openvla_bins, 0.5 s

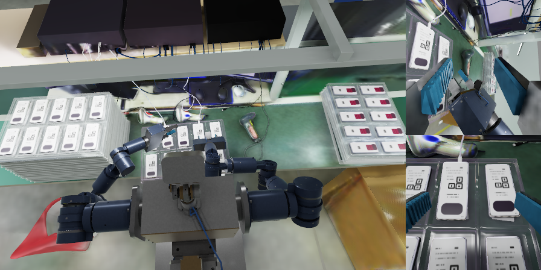R 24 10 1377, -6 -30 95, 99 -11 3, 87. L -144 -29 1253, 75 -36 56, 33 -53 -78, 41. Camera 1278, -2 -49 -87

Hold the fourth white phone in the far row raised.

done
